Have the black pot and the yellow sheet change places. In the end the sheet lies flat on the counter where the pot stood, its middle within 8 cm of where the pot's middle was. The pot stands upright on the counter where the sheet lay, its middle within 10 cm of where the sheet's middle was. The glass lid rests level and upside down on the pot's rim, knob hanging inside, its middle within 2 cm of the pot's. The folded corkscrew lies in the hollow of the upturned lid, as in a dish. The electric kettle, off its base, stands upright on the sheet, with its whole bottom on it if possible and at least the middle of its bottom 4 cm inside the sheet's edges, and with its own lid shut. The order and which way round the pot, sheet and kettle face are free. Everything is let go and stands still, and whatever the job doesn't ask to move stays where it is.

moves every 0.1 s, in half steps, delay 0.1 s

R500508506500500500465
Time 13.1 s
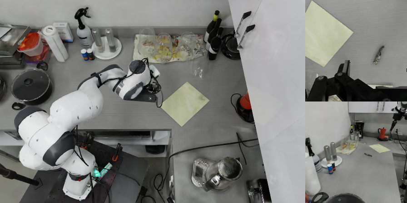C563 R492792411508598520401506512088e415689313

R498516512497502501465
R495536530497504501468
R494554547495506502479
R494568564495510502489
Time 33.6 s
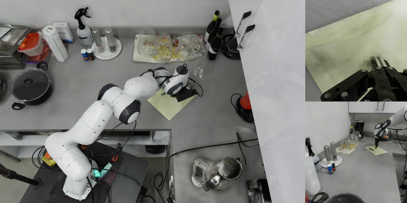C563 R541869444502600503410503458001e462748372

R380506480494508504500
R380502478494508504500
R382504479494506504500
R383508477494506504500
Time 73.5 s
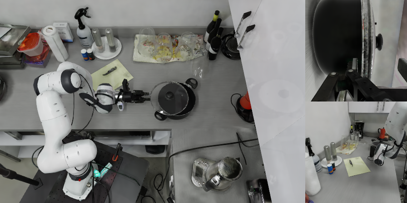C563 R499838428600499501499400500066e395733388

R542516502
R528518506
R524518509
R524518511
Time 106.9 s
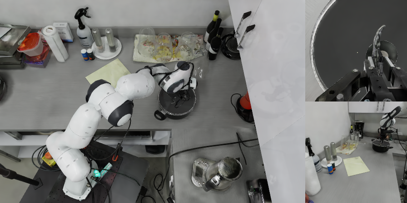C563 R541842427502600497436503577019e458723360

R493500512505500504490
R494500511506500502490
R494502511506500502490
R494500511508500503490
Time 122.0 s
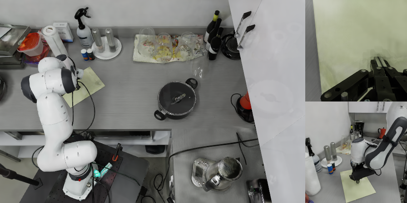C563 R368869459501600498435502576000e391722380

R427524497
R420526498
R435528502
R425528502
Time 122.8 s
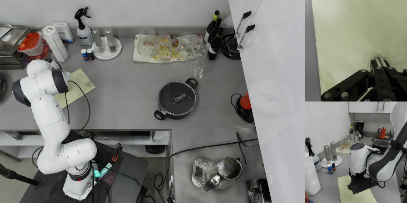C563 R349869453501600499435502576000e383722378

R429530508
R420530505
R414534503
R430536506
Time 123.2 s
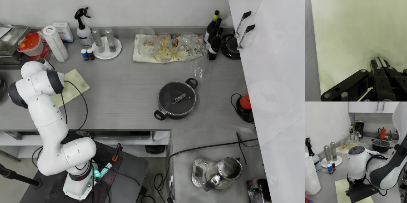C563 R339869452501600500434501575000e378723377

R420534503
R413534500
R428538504
R417542500
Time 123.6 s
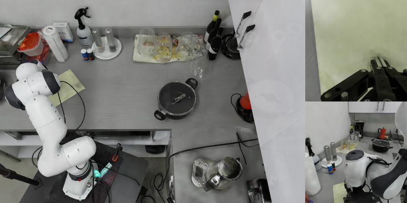C563 R329869450501600500434501575000e374725376

R410540497
R426538499
R419538494
R421538495
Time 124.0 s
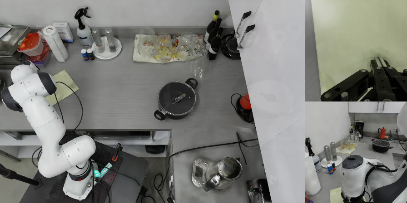C563 R320869449501600500434501575000e370727375

R431536496
R431536496
R437534496
R441536498
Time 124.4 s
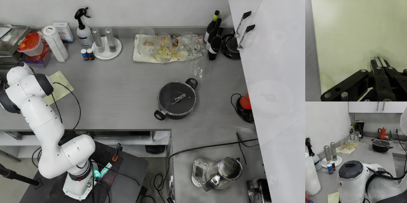C563 R312869447502600501434501575000e366729374

R453534500
R457536501
R461536503
R461536501
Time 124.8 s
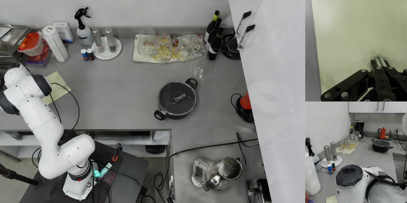C563 R307869446502600501434501575000e364730373

R461536501
R466536500
R466534500
R466530500
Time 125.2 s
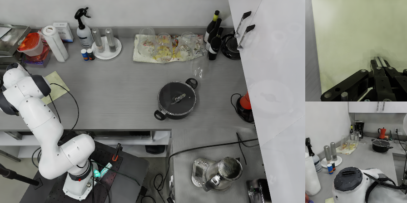C563 R304869445502600501434501575000e363731373

R468530499
R472530501
R476530502
R479532505
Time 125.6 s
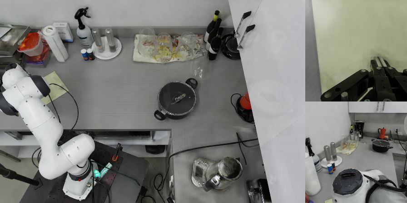C563 R303869445502600501434501575000e362732372

R479532505
R500500500500500500500
R500500500
hold
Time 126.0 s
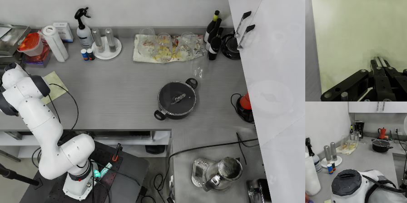C563 R302869445502600501434501575000e362732373

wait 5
R504488501
R506478502
R525462507500500500540
R540446512500500500540
R563442519500500500540
R579442522499498502540
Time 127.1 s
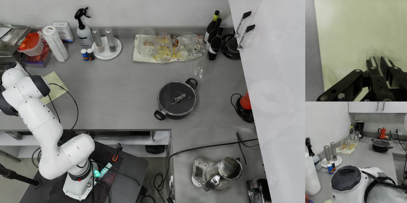C563 R305866447503600501435501576019e363730372

R580452520499498502540
R585462518499498502540
R587468517499498502533
R584472516499496504523
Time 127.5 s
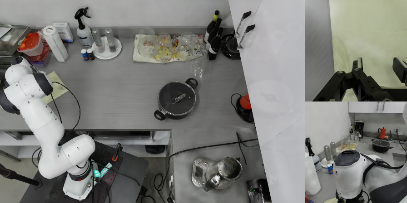C563 R318861451504600501436502577057e369724372

R586472516501496504513
R587472519
R582472519502496505500
R585472518502496505500
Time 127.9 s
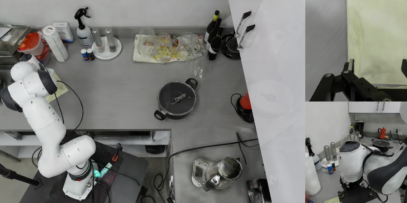C563 R331858454505600500436503577075e374721372

R586470516505496504500
R582472515505496504500
R583472513505496504500
R585470512504496506500
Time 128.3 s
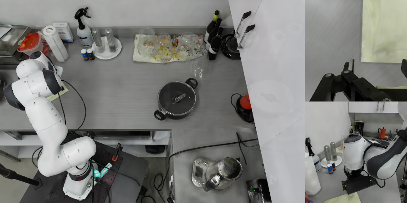C563 R345856456506600500436504577075e380717372

R583472513504496506500
R585470512505496504500
R588470511505496504500
R582472509507496505500
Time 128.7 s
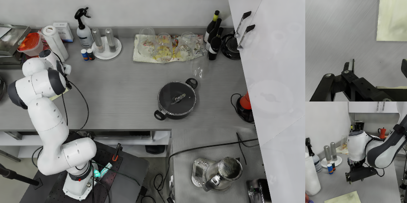C563 R359854458506600500437504577075e385714371

R583472507507496505500
R586472504507496505500
R584470503505496504500
R585470501505496504500
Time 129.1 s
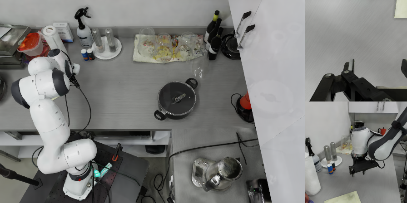C563 R373852458506600500437504578075e391711370

R587468502507494505500
R582470502508494503500
R584470498508496503500
R586470497508496503500
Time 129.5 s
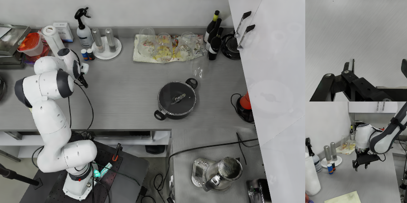C563 R387850457507600501437504578075e396708368

R582470496508496503500
R585470495508494503500
R586470493508494503500
R583470494508494503500
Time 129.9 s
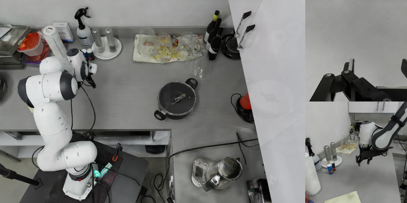C563 R400848455507600501437504578075e401706366

R584470490508496503500
R585470488508496503500
R583470490508496503500
R583470488508494503500
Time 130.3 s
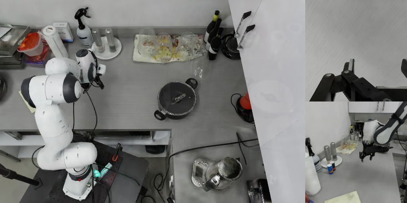C563 R414845453507600501437504578075e405703363

R584468486508494501500
R580470484508496501500
R581470483508496501500
R584468479508496501500
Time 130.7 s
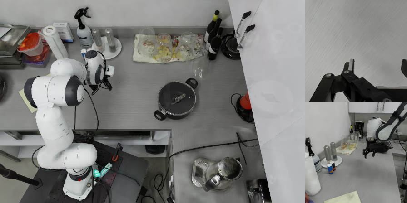C563 R427843449507600501438504578075e409701360

R581468481508494501500
R582468479508494501500
R583468477508494501500
R579470476508496501500
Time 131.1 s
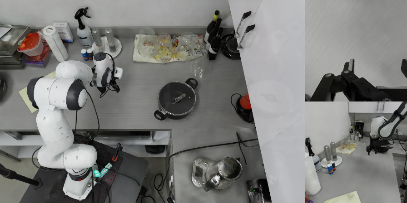C563 R440841444508600501438504578075e413700357

R580470474508496501500
R580468472509496499500
R578468473509496499500
R579468469509496499500
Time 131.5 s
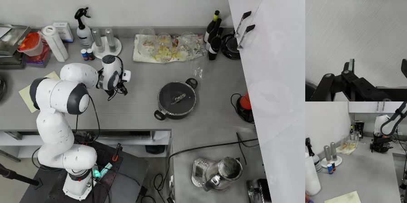C563 R452839438508600501438504578075e416698354

R581468465509494499500
R576468466511494500500
R578468462511494500500
R578468460509496499500
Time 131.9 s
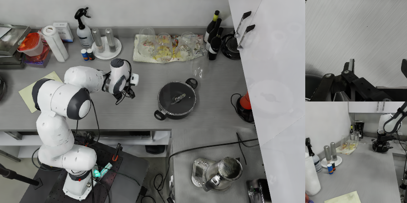C563 R464837431508600502438503578075e419697350

R576468462510496497500
R576466460510496497500
R575466457510494497500
R573468458510494497500
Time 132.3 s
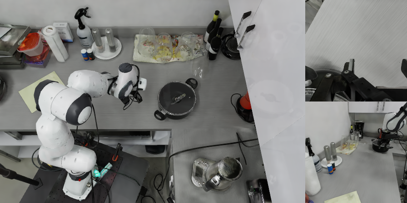C563 R475835423508600502438503579075e422695346

R574466455510494497500
R573466452510496497500
R570466453508496496500
R572466449508496495500
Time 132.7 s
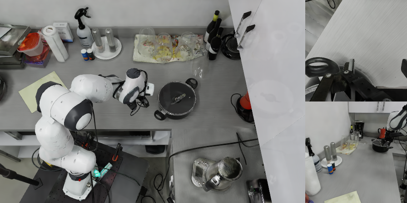C563 R486832414508600503438502579075e423694341

R570466447508496495500
R568466446508494495500
R569466444508494495500
R570466442508494495500
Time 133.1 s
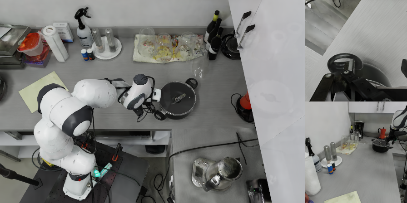C563 R495830404508600504439502579075e425693337

R567466444508496495500
R566466441508496495500
R565464438508496496500
R562464440508494496500
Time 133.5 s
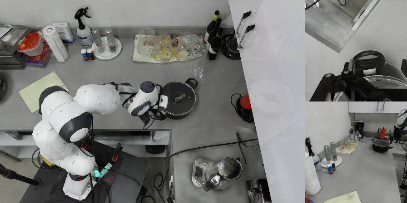C563 R504828394509600505439502579075e426692333

R562464435508494496500
R561464431506494496500
R559464432506496496500
R557464431506496496500
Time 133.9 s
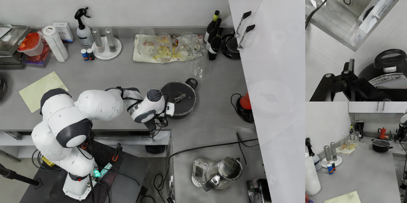C563 R512826383509599506439501579075e427692329

R556464429506496496500
R555464431506496496500
R556462429506496496500
R558462428506494496500
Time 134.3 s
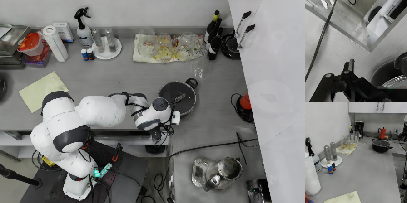C563 R519824371510599506439501579075e427691326

R558460429504494495500
R560460428504494495500
R563458427504496495500
R565458428504496495500
